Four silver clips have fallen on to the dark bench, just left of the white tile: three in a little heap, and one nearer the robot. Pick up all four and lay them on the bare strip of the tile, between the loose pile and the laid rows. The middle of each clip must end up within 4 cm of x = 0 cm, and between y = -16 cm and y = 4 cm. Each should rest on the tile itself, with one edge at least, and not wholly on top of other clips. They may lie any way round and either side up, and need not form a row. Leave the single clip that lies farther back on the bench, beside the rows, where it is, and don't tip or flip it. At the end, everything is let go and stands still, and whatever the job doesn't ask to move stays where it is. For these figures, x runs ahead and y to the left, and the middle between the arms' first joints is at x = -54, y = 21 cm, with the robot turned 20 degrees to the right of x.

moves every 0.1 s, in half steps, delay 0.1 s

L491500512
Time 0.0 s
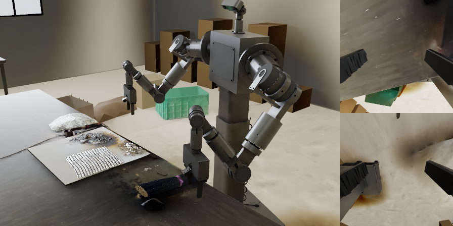C520 R433704815500600501463499593096e480685841 L526700564499600499466501594096e574685578

L486502524
L471502548
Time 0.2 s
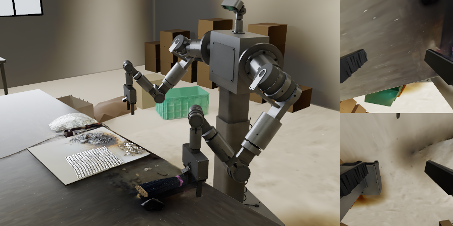C520 R433704815500600501463499593096e480685841 L524700566499600499466501594096e573685579

L458502566501498502500
L447502585501494504500
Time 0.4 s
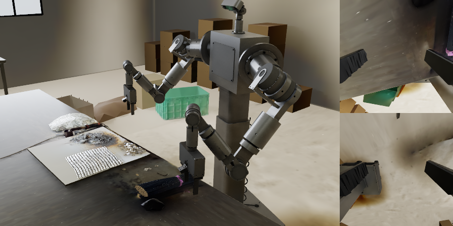C520 R433704815500600501463499593096e480685841 L521700572498600499465501594096e570685583

L438504599502494506500
L436504603505494506500
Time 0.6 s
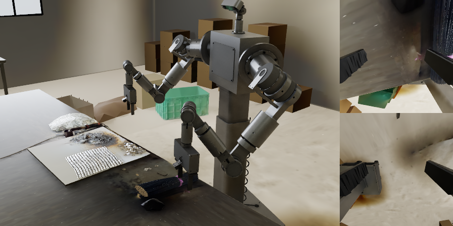C520 R433704815500600501463499593096e480685841 L514700581496600499463499593096e567685590

L438504602505492506500
L438502602503492508500
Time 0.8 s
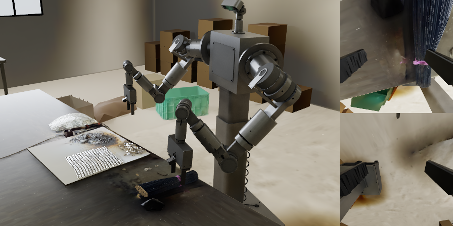C520 R433704815500600501463499593096e480685841 L507701593494600501460497592096e564684598

L437502605503492508500
L439504604504492505500
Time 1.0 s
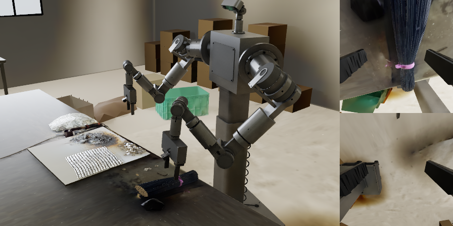C520 R433704815500600501463499593096e480685841 L500701604490600502457494590096e561683606

L437504605504492505500
L438502602505492506500
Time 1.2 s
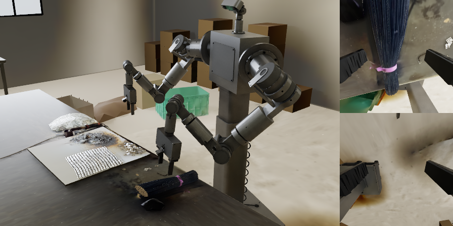C520 R433704815500600501463499593096e480685841 L494702613489599502455493589096e559681612

L439502601505494506500
L445502591502496503500
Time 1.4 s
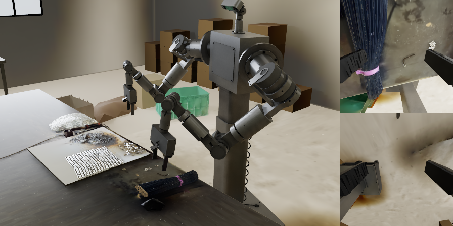C520 R433704815500600501463499593096e480685841 L487702624486599504452490587096e557679619

L452502581501496502500e474474522
L462502565e476478508
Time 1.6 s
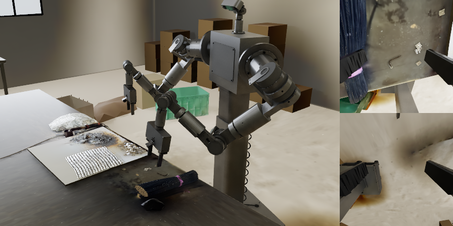C520 R433704815500600501463499593096e480685841 L479702637484599505450488586096e554676625

L470502549
L477500536
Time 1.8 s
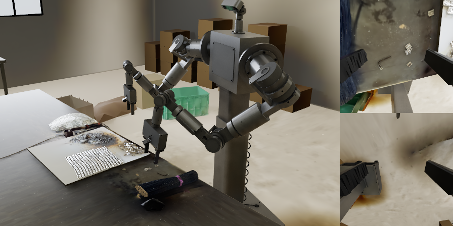C520 R433704815500600501463499593096e480685841 L475703643484599505449488585096e551673626

L487500523
L493500511e493496491
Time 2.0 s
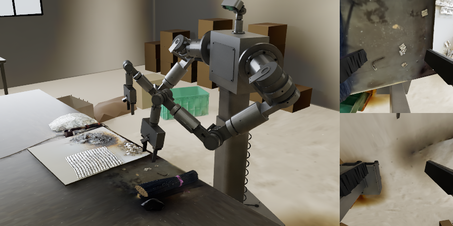C520 R433704815500600501463499593096e480685841 L473703646484599505450488585096e550672627

Le496500485
hold
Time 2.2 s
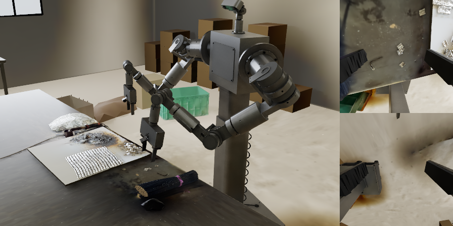C520 R433704815500600501463499593096e480685841 L472703648484599505450488586096e549671627

hold
hold
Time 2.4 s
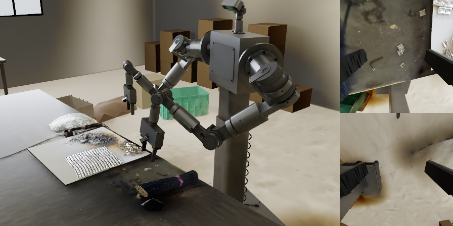C520 R433704815500600501463499593096e480685841 L472703648484599505450488585096e549671626

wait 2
L497514505500490497460
L492528509501482494460
